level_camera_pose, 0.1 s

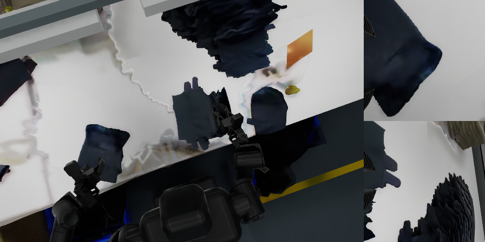R 177 1291 306, -43 41 81, 90 15 40, 22. L -411 1254 29, -14 81 56, 88 -16 45, 63. Camera 1432, 0 98 18, 100 0 0
R544823326457541581590515540022 L397813257486581556588484545063

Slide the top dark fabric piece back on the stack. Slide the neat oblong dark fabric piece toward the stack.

R542825326457540581590517540022 L399815259486583554587484548062
